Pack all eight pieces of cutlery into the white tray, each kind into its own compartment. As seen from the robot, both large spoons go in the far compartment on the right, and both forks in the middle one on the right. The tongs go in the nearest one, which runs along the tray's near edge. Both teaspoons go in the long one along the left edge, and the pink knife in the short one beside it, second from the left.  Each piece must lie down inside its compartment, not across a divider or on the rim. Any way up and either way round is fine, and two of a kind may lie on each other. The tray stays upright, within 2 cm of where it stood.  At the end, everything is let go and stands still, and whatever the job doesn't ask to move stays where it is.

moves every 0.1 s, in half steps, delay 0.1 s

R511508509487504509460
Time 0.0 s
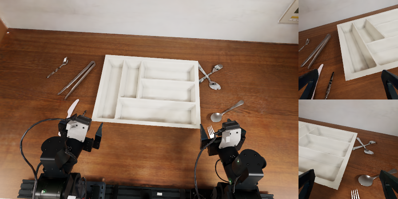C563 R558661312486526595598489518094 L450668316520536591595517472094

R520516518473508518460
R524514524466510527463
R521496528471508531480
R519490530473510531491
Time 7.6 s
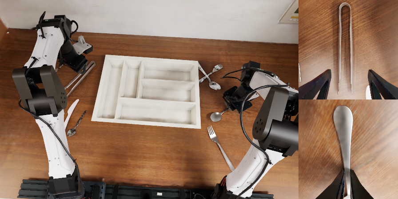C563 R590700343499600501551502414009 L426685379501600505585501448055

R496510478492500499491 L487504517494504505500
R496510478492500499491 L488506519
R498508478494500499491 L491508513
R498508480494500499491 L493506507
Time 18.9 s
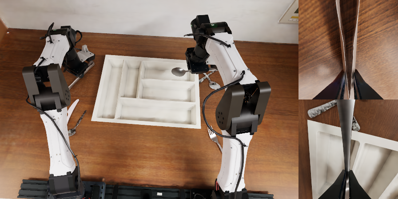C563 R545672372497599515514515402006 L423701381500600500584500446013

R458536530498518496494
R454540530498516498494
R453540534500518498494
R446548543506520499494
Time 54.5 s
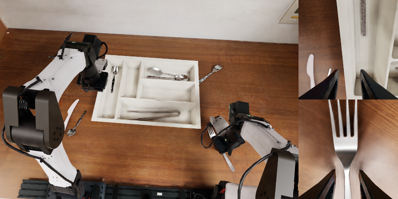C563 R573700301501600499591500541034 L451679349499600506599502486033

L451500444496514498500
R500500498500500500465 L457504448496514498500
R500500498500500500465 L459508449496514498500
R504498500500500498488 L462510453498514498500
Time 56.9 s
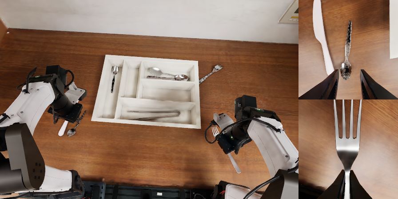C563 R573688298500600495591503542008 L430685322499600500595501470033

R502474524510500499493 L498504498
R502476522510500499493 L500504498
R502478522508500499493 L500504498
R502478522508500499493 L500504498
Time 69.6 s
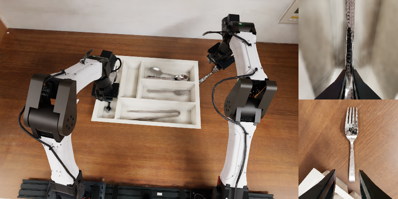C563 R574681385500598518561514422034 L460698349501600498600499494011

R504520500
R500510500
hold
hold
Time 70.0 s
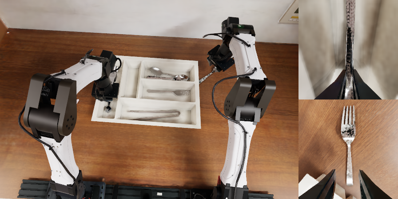C563 R574684385500599516562513422034 L460698349500600498600500494011

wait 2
R500514504498500496500 L500500500500500500514
R501532508494498495500 L500500500500500500511
R501552510491498491500 L500500500500500500508
R503566506489498489500
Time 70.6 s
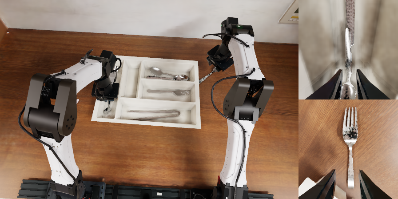C563 R575687386500599515562512422034 L460698349500600498600500494022

R502556502489500489500 L500474500
R500540502491498489500 L500446500
R498524502495498490500 L494418503504500500515
R496516502499498492500 L491394517512502497515
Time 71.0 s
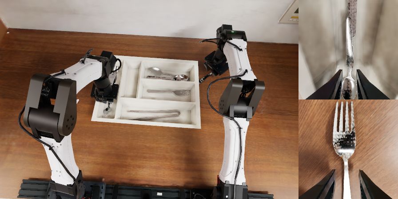C563 R575697387502600509562505422034 L459697346499600493600500494025

R496508500499500494500 L492400521516502497508
R495510494497500494500 L471408517518504496500
R495512490495500494500 L450418500514506497500
R495510490495498494500 L450434498512504497500
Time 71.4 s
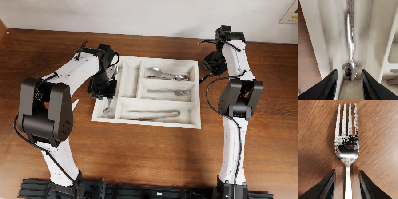C563 R576699388503599510562506422034 L458687345499600494600500491036

R495504492 L441446493512506497500
R495502492 L434460480508508499500
R495502492 L423470467506508499500
R495502492 L421474465506508499500
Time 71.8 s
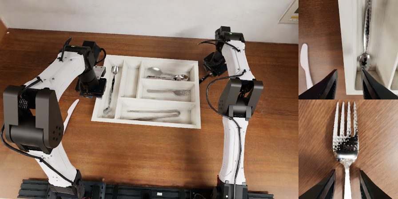C563 R576700387503600509562505422034 L449682343500600497599500489036

R495502492 L425478466506510499500
R495502492 L429482470506512499500
R495502494498500498465 L433486474506512499500
R495502494498500500465 L438488477508510499500
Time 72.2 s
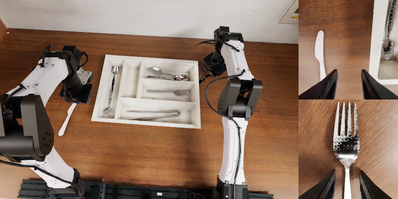C563 R576700387506599509563504422023 L437682337500600495599499485036

R494502497498500502489 L444490479508510499500
R492502497498500502494 L446490479508508499500
R492502497498500502494 L452492480508508499500
R492502497500500502494 L454492482508508499500
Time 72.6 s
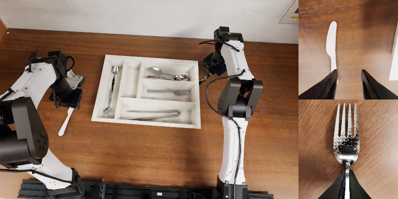C563 R576700387506599509563503422007 L428684334500600496598499481036

R494502497 L460492483506506499500
R494502497 L463492485506506499500
R504494496 L467492489508504499500
R514484497 L471492488508504499500
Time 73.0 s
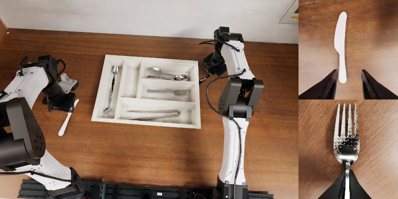C563 R576700387506599509563503422007 L422686331501600495598498478036

R524464496502500502494 L477490490508502499500
R534448503508500501494 L481486494508502499500
R539438509512500499494 L484484495508500501500
R537438509512500499494 L486482497508500501500
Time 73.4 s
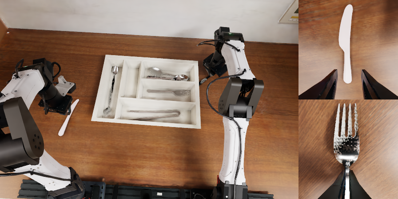C563 R576699385505600507563502423007 L419688329501600495597498476036

R533426511516502499494 L490482499508498501500
R523418514518500498494 L490480501508498501500
R519412512518500498494 L492480499508496499500
R519418512516500499494 L492480499508496499500
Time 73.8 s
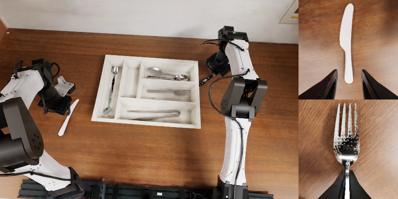C563 R579696385505600508563503423007 L419688329501600496597498475036

R519428510514502499494 L492480499508496501500
R519432512514502499494 L496484500506498499500
R522426518518502498494 L500492500
R522422518520502498494
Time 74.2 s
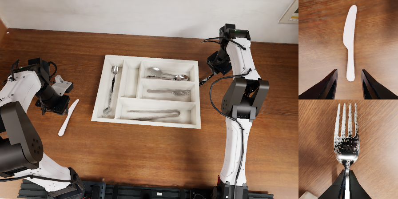C563 R578694384505600508563503423007 L417685329500600499597500476036

R522424518520502496494
R521426516518502496494
R521438514516502497494
R519448512514502499494
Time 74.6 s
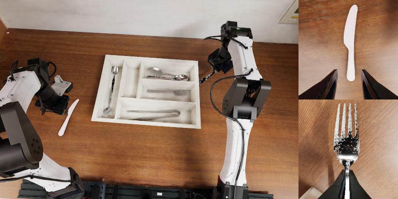C563 R578691385505599510563505423007 L417685329500600499597500476036

R519448512514502499494
R519448512512502499494
R517454511512502499494
R511466511510500499494
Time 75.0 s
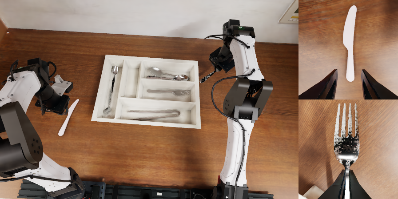C563 R580688386505599513563507422007 L418685329501600499597499476036

R505480508506500499494
R500494502
hold
R500504500
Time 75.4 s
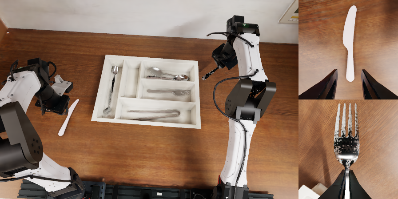C563 R581683387506598517563510423007 L418685329501600499597499476036

R500506498
R500508498
R500508498
R500508498
R500508500
R500508500
R500508500
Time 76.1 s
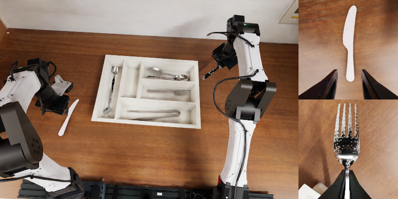C563 R581683387506598517563510423007 L418685329501600499597499476036

R500512498
R500514498
R500514498
R500512498
R500512498
R500512498
R500508498
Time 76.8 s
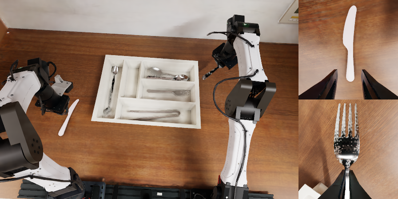C563 R581683387506598517563510423007 L418685329501600499597499476036

hold
hold
R479488488498508500494 L498518496
R460474475496516500494 L497534490
R441462463496524502494 L499550484
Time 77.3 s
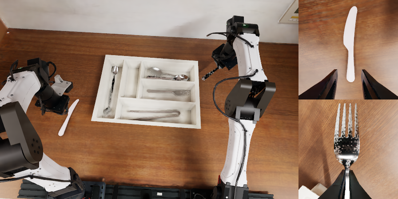C563 R581685386505599515561508422007 L417686330500600500597500476036

R422442461500528500494 L500558480
R427424466506530497494 L503554484
R431426466508532497494 L505552484492500499500
R434440460506536495494 L505552484492500499500
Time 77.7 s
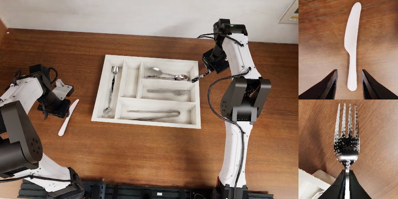C563 R569684380504600508553505415007 L417692329500600503597501477036

R445454463504532496494 L505550484490498499500
R439458463504534496494 L504546482490498497500
R436460461506534495494 L505544484490498497500
R449458466506530495494 L505540484490498499500
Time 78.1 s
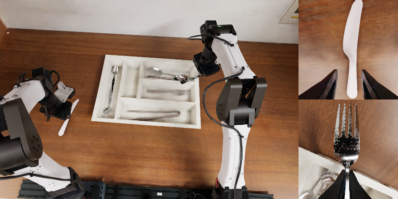C563 R558683373506600504541501409007 L417696329499600503597501477036

R445456467508532495494 L505538484490500499500
R441458465508534495494 L505536486490500499500
R455460470508528495494 L505532486490500499500
R449460468508528495494 L505530484490500499500
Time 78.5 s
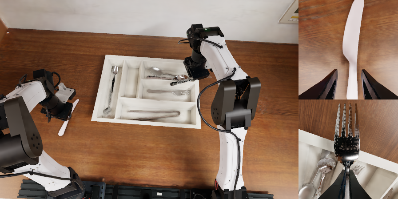C563 R548682367507600501528499404007 L417698329500600503597501477036

R447460463506530495494 L505526484490500499500
R438464457505532494494 L505526486490500499500
R434468456505532494494 L505526486490500499500
R440476459506534495494 L503526486490500499500
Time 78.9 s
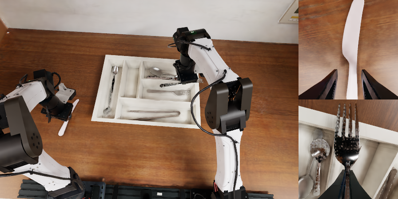C563 R537682362508600499517497401007 L417699329500600502597501477036

R448482460506534495494 L503520488494500499500
R459492465506532495494 L501510494
R461498471506530495494 L500506496
R472504480508524495494 L500506496498500500464
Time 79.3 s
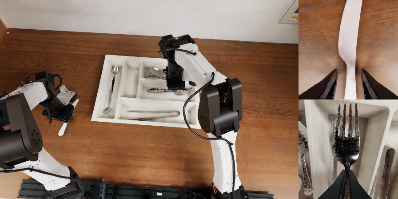C563 R528685356510599494503494400007 L417701327501600500597499477036

R479512488508518497494 L500506496498500500464
R491520491508512497494 L503504494498500498488
R497522492506508497494 L504504496498500498488
R499518492504504496494 L503504494498500498488
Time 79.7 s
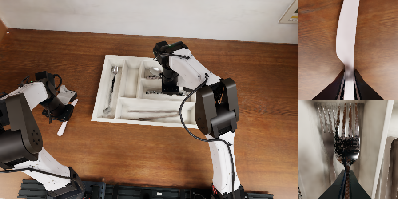C563 R525691354510599495495495400007 L417701328500600500597500477013

R499516494506502497494 L504504496
R498516496 L504504496
R501516492 L503504494
R500510496 L503494494
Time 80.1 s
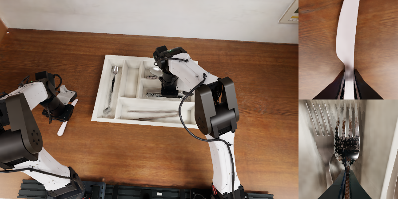C563 R525696354509599496494497400007 L417701328500600500597500477013

R499510494 L504482496
R499506494 L502462498
R499502494 L500446502
R499498494 L495434514506500503490
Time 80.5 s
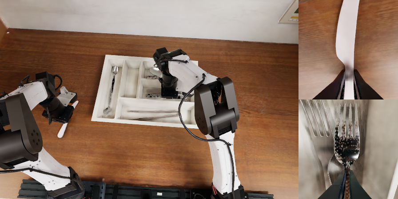C563 R525698354509600497494497400007 L418700325502600495597497477013

R499498494 L491440531514500505490
R499498494 L491444533514498505490
R499498494 L494448525512498503490
R500496496 L494446523512500503490
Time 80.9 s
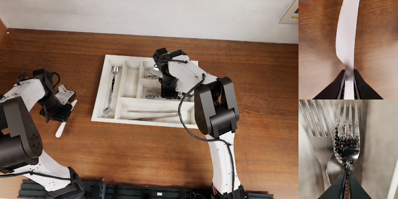C563 R525698353509599496494497400007 L418695324502600494597497477013

R500494500 L492446525512500505490
R502492502 L492448527512498505490
R502492504 L494452525512498505490
R500492502 L494452523512500503490
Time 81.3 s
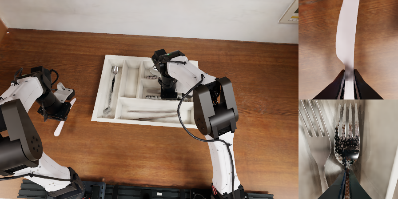C563 R525699353511599496494497400007 L418692325502600494597497477013

R500492502 L494454523512500503490
R500492502 L494458525512500505490
R498492502 L494464523512498503490
R498492502 L494466523512498503490
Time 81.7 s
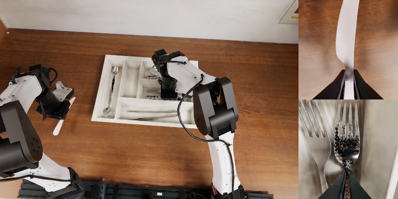C563 R525699353511599497494497400007 L418690325502600495597497477013

R498492502 L494466523512500503490
R498492502 L494466523510500503490
R500494502 L495474516510498503490
R500498500 L499486508
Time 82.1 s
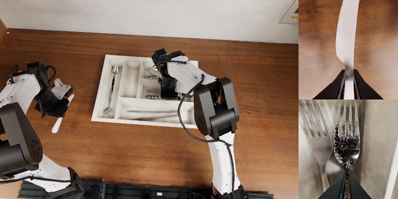C563 R525698353511599497494498400007 L417687327501600498597499477013

L500496502
hold
hold
hold
R500500500498500500516 L519482510
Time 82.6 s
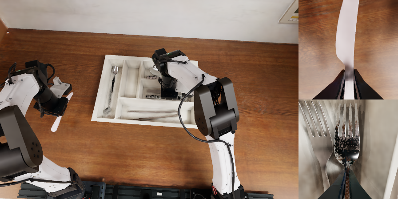C563 R525698353511599497494498400007 L417685327500600500597500477013

R500500500498500500516 L536464521498498500490
R498500502500500500512 L554458539502496500490
R498500504 L563464551502494502490
L566474548500490500490
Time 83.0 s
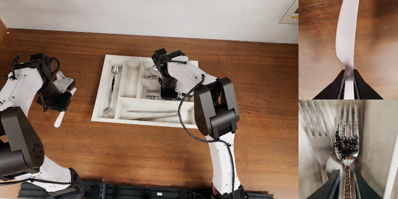C563 R525698353511599497494498400021 L423679331500600500597500477013

R500482500 L568490548498488500490
R498464502 L568506546494488499490
R497450506 L566514540492488499490
R499432512504498502500 L568516542494488501490
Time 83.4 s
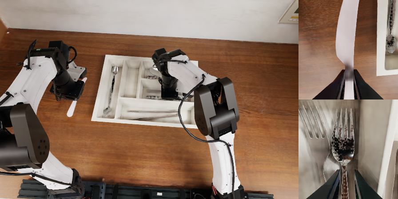C563 R526696352512599495494496400021 L434675340500600502598500479013

R505422508506496501500 L570514544494488501490
R507426509506494503500 L564514539494490501490
R526434502506490501500 L562518539494490501490
R542442496504486502500 L564518541494490503490
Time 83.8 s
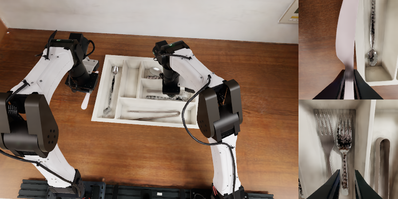C563 R526685352512599496496497400021 L445675347501600502599500483013

R547456492502488500500 L557518535494492503490
R563470480500486496500 L559520535494492503490
R570484472495484494500 L562520539494490503490
R558494477495486494500 L551520534494492503490
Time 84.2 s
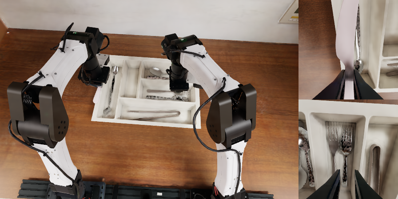C563 R532676350510599500501500400021 L456674354501600502599499486013

R563494480498484496500 L553522534494492503490
R568496476498482496500 L557522537494492503490
R555498481498486496500 L545522528494496503490
R555494483498486496500 L548528526494496503490
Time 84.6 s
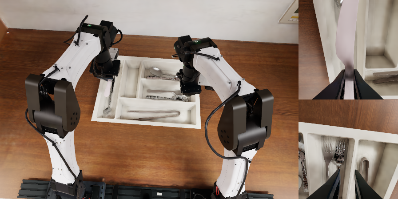C563 R542674346511599499507499400021 L465674360501600502599499489013

R559498481498484496500 L551530530492494503490
R566498476498484496500 L562538539494494503490
R570496478498484496500 L563546535494494505490
R566496478498484496500 L555556527494494505490
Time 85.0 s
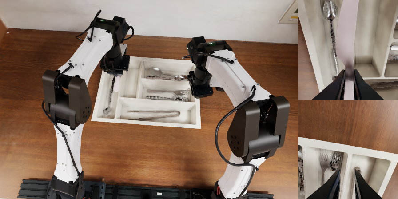C563 R551672343511599500512499401021 L473675366501600502600499491013

R562498478498482496500 L546560524494494505490
R556500479498484496500 L531568515492496505490
R554500479498484496500 L523574510492496503490
R551502482498484496500 L512576503494498503490
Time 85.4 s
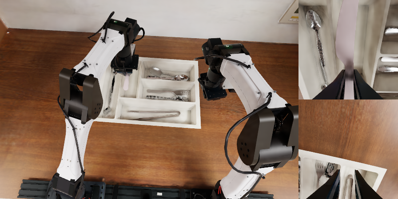C563 R560670340512599501518499402021 L480681370501600501600499494013

R547502482498486496500 L508574499494500503490
R533504487496490496500 L503566486488502505490
R529506489496490496500 L500564482489502507490
R527508490496492496500 L501568484491502507490
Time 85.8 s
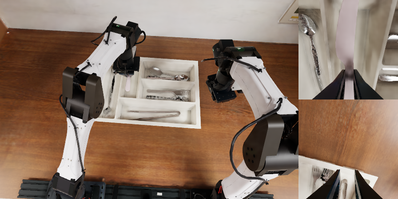C563 R566669338512599502523500403021 L481686373502600503600498495013

R527506488496494496500 L500570482489502507490
R525504488498494498500 L500564480488502505490
R525506488498494498500 L500560482488502505490
R523506490498494498500 L500562480488502505490
